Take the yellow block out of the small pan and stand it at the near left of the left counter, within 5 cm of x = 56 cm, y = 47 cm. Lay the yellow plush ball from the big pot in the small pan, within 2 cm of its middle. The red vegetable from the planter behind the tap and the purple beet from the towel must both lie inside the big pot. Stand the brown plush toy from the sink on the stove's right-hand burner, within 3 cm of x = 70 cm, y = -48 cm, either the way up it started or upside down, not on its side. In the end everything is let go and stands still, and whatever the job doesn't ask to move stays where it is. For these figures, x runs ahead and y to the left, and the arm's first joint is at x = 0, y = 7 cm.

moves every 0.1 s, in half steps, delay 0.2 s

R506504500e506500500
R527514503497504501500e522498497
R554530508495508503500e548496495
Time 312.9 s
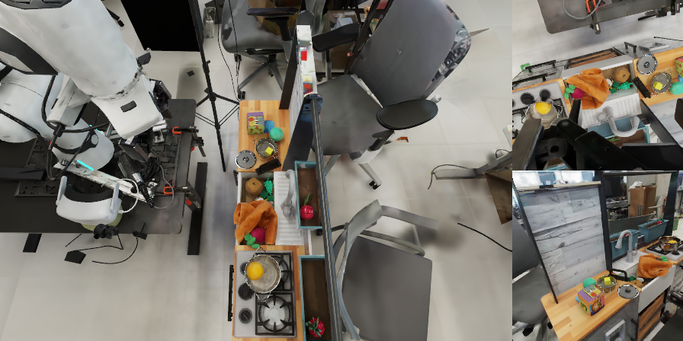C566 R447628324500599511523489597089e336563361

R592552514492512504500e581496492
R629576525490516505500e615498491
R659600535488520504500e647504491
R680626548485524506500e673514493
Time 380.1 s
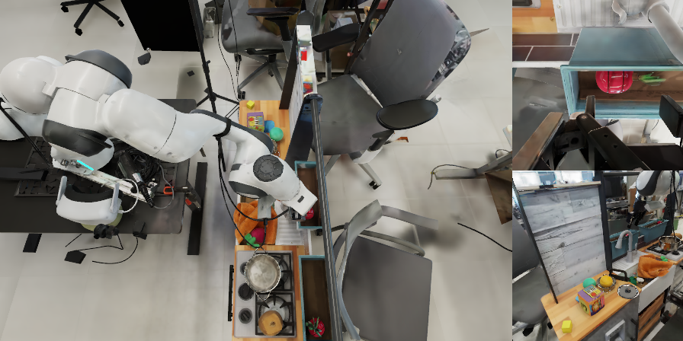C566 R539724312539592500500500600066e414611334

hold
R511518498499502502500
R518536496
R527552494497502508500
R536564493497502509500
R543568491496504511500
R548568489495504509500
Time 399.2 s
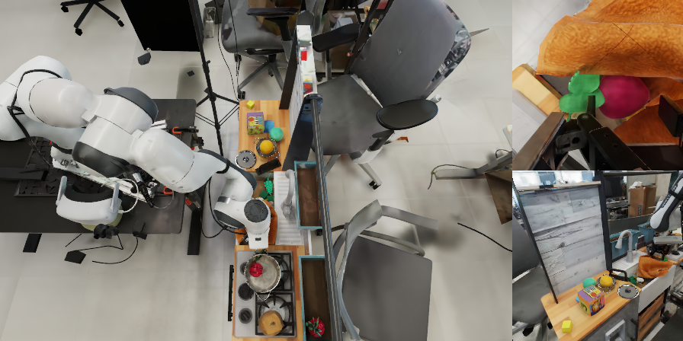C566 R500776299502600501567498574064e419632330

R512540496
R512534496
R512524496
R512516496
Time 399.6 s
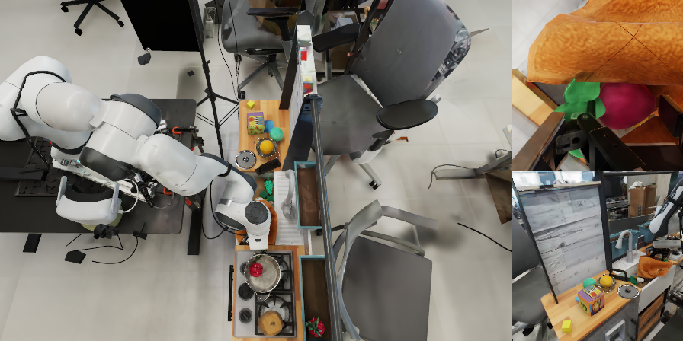C566 R500782299502600500567498574064e419637330

R510512497
R508508496
R507508498497498501460
R507508498497498501460
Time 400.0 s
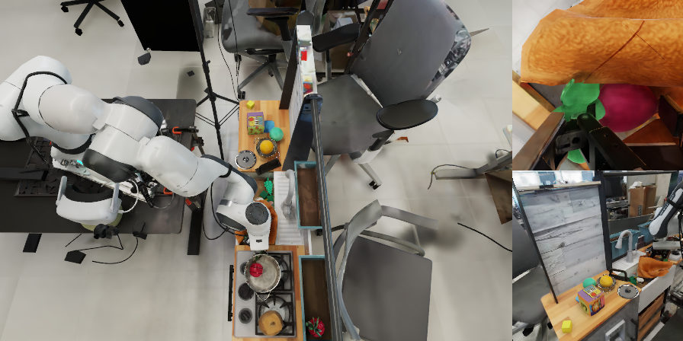C566 R501783298503600500567498574064e420639330

R505508497497498501460
R503506499497500501460
R498504499499500502460
R498504499499500502460
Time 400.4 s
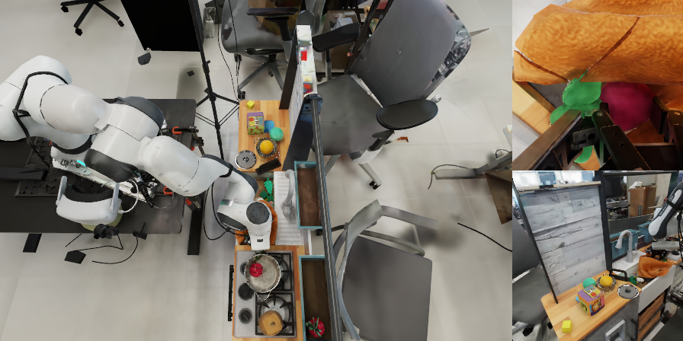C566 R502784298503600499566499575043e420640331

R496502499499502502460
hold
R496500501
hold
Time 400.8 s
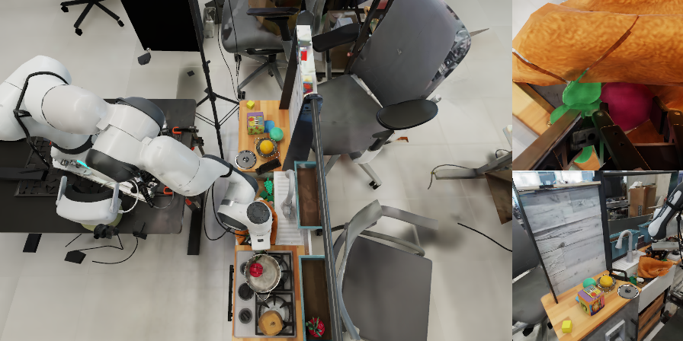C566 R502784298503600499566499575043e420641331

hold
R488490504
R478478507
R478468507
R478458507
R480444508
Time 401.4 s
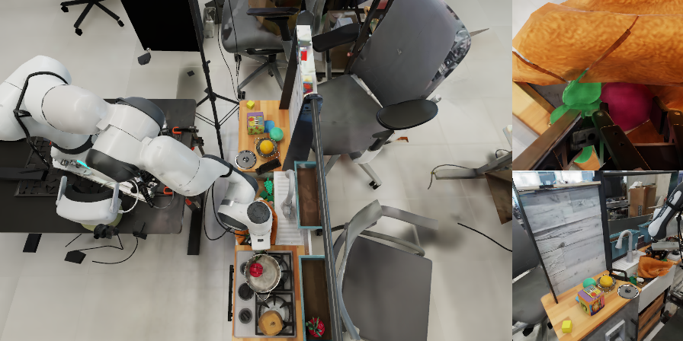C566 R502784298502600499566499575043e420640331

R484430509
R487416506
R490404505
R491392501
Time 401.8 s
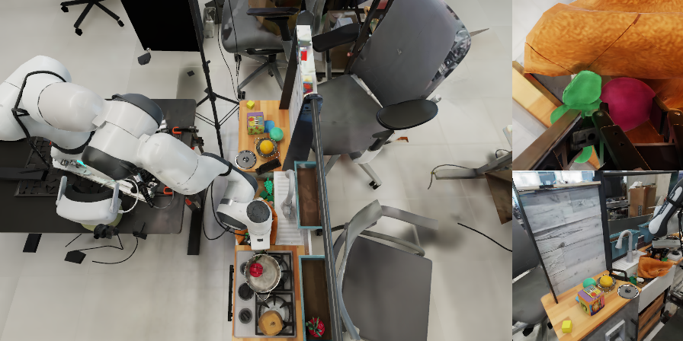C566 R502780298502600498566500575043e420637331

R494384498
R493376496
R485372493
R479384493
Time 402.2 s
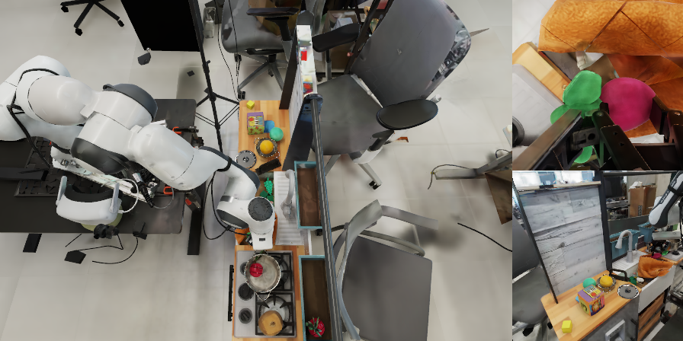C566 R504769296503600498566500575043e419628331

R475398494
R472430501
R473456510
R474476514504496499490
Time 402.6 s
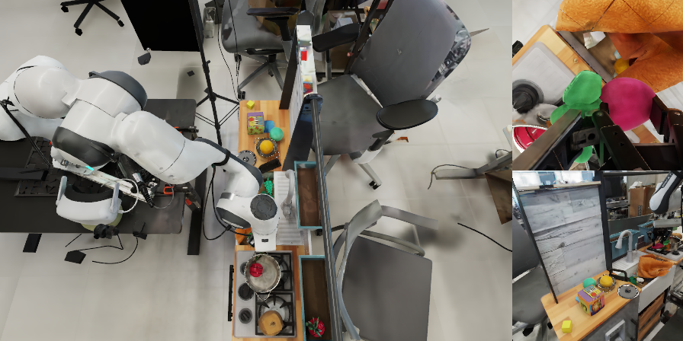C566 R505754292502600497567501574043e416619331

R477484518504496499490
R480488516504496499490
R485492514
R490498509
